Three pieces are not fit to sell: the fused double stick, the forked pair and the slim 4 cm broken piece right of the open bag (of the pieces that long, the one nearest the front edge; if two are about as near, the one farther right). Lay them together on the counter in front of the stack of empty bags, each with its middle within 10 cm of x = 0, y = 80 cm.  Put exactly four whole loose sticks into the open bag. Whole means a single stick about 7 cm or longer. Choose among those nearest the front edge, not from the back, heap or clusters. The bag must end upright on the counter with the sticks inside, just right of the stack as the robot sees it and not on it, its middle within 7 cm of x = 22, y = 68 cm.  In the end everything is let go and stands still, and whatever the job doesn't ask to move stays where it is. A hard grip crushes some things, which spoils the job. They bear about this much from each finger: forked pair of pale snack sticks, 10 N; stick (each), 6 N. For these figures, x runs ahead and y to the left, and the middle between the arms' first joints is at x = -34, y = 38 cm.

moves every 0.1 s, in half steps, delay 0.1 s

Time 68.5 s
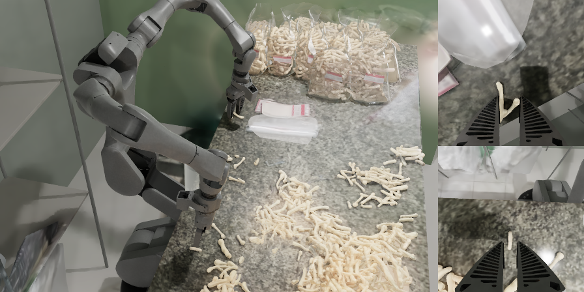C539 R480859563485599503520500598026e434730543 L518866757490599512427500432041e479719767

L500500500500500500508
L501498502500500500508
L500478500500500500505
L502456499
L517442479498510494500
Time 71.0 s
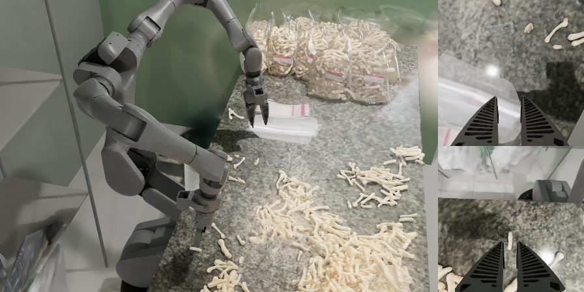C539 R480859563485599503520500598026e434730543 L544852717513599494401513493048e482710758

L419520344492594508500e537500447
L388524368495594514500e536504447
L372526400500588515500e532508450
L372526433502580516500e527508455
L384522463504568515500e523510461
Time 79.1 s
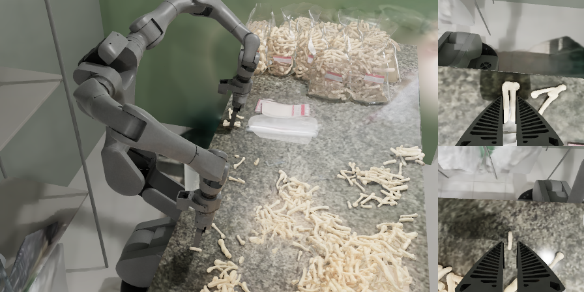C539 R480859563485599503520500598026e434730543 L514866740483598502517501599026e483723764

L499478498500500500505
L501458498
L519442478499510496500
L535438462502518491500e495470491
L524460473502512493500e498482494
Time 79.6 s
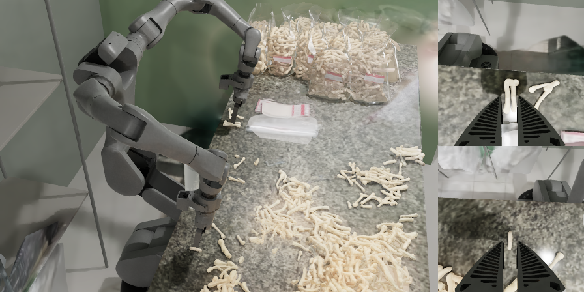C539 R480859563485599503520500598026e434730543 L517858738485599503520500598031e482720764

L502488491
hold
hold
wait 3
L502500499500502500500e500500500
L514500498501508496500e504494493
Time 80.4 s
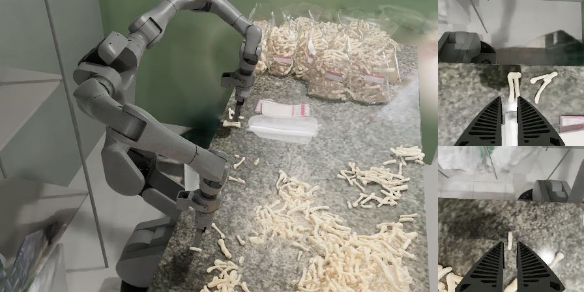C539 R480859563485599503520500598026e434730543 L519854736487599504524499597031e482717763

L531500494504516491500e510486483
L552498484505522486500e517480471
L567496472506530482500e522476459
L573494462507538481500e524472450
L576492444506546482500e525470439
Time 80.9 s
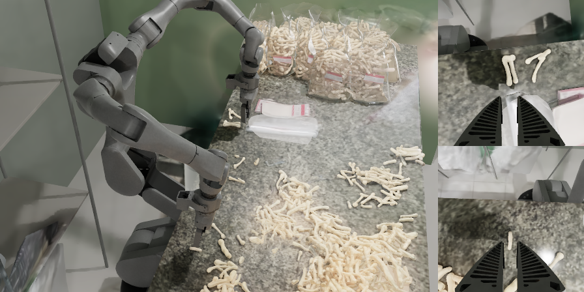C539 R480859563485599503520500598026e434730543 L531853732499600509541492591031e485713756

L572492429506554482500e525468431
L565492410504562484500e524468425
L552494391503568489500e521470418
L528498381504572493500e518474412
L503504373507576496500e513478410
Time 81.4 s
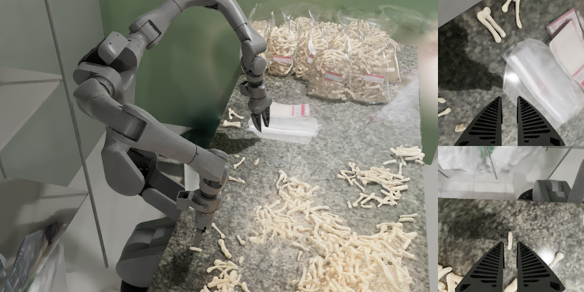C539 R480859563485599503520500598026e434730543 L547851711518598507580481557031e491706738

L479510375509578502500e511482408
L455518386510578508500e505486410
L438522401513578511500e501490411
L424524419518574512500e498494416
L419524439518568514500e494498423
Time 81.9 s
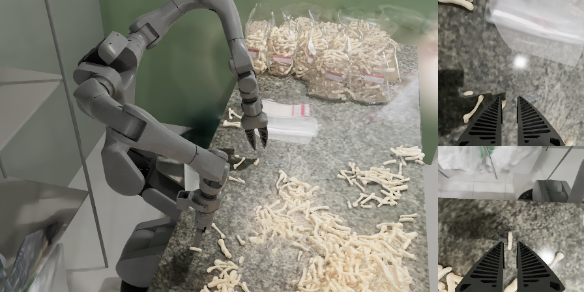C539 R480859563485599503520500598026e434730543 L539854683517598503598483491031e492702717

L421524459519560516500e492502432
L429522475518552514500e492504440
L441518487517542510500e491504451
L455512493512532507500e493504465
L472508497507520504500e497502480
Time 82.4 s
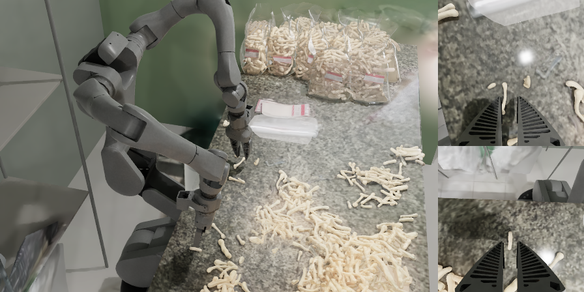C539 R480859563485599503520500598026e434730543 L523859675510599513584498446031e491702702

L489504497503508503500e500502492
L497502497
hold
hold
hold
hold
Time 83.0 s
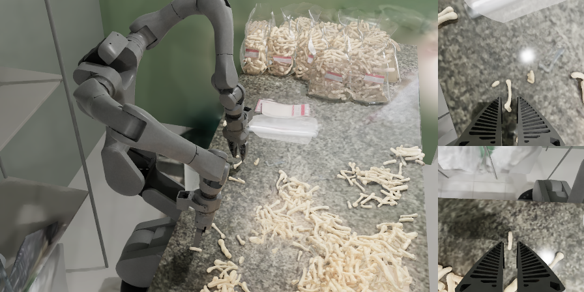C539 R480859563485599503520500598026e434730543 L520859675509599514581501441031e491702700

hold
L503516503e506510498
L511542511e519532495
L513550517e521538494
L503530510e512522497
L499510502
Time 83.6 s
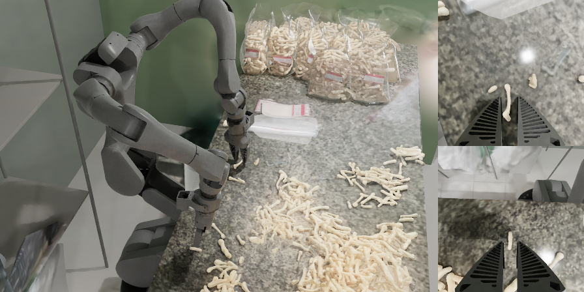C539 R480859563485599503520500598026e434730543 L522866677509599514581501441031e493706699

hold
hold
hold
L502500499499498498483
L500500500499498498483
L497500503502498499494
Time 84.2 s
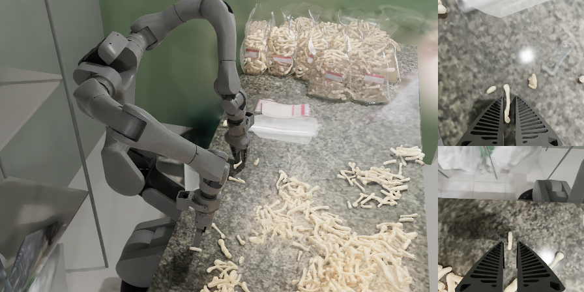C539 R480859563485599503520500598026e434730543 L523867677510599514581500441017e493707699

hold
hold
hold
hold
hold
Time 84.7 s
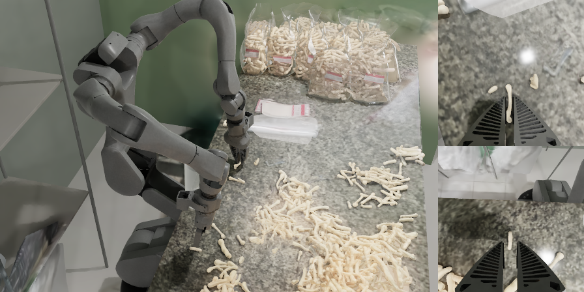C539 R480859563485599503520500598026e434730543 L522867677510598515581501442014e493707699

L500500500500500500495
L502502499500500500495
L502502499
L500500500
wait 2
L500474500
L500448500
